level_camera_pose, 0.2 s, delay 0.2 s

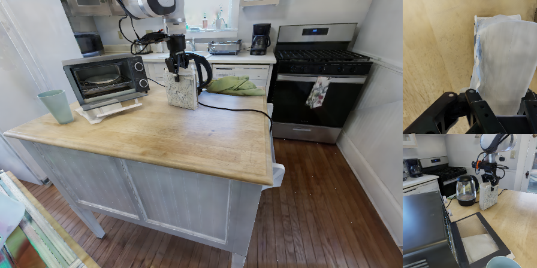R -103 195 763, 0 100 0, 51 0 86, 38. Camera 336, -2 55 84, 100 4 0
R474549441500600500551500586038

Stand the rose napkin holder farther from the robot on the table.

R474548440500600500551500586078
